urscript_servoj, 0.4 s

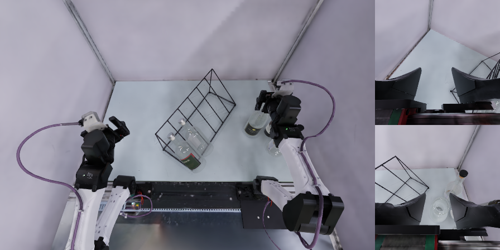R joints -4 60 46 1 -1 0, 367 -332 262, 98 -7 -21, -6 -100 1, 67. L joints -5 25 42 -33 -23 -20, 217 343 264, 92 30 -25, 36 -90 25, 86. Camera -121 11 856, 51 3 -86, 1 -100 -2
servoj([-0.0784, 1.0399, 0.8064, 0.0173, -0.0159, -0.0083]) # right
rq_move(56) # right
servoj([-0.0807, 0.4400, 0.7395, -0.5784, -0.3958, -0.3528]) # left
rq_move(0) # left

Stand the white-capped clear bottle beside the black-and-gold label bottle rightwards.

servoj([-0.0770, 1.0414, 0.8163, -0.0789, -0.0249, 0.0001]) # right
rq_move(51) # right
